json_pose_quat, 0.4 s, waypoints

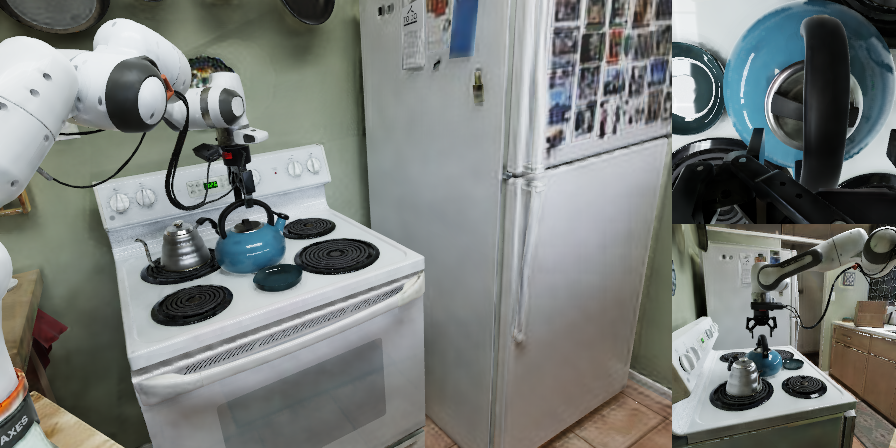R 725 230 175, -1 -1 -100, 48 88 -1, 88. Camera -103 -606 516, 79 51 -35, 52 -85 -8
{"arm": {"position": [0.725, 0.230, 0.175], "rotation": [0.007, -0.246, -0.969, 0.005], "gripper": 0.088}}

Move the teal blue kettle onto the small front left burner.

{"arm": {"position": [0.723, 0.228, 0.174], "rotation": [0.000, -0.249, -0.969, 0.000], "gripper": 0.034}}
